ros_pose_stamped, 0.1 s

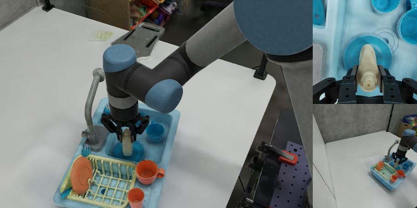R 560 24 127, 0 1 -100, -91 -41 0, 25. Camera 215 508 887, 31 -61 -73, -89 -46 0
pose: {position: {x: 0.5600, y: 0.0242, z: 0.1271}, orientation: {x: -0.839, y: 0.543, z: 0.002, w: 0.002}}
gripper: {position: 0.0253}

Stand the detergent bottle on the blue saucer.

pose: {position: {x: 0.5601, y: 0.0264, z: 0.1171}, orientation: {x: -0.840, y: 0.543, z: 0.002, w: 0.002}}
gripper: {position: 0.0000}
